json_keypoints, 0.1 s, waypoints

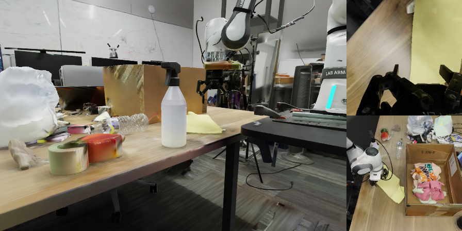R 409 165 91, 0 0 -100, 66 75 0, 82. Camera -143 883 199, 74 -65 -18, -66 -75 0
{"arm": {"points": [409.0, 165.1, 211.0, 376.0, 126.9, 90.9, 442.6, 203.6, 91.1]}}

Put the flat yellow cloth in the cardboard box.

{"arm": {"points": [410.0, 165.6, 161.9, 376.7, 127.3, 41.9, 443.5, 203.6, 41.8]}}
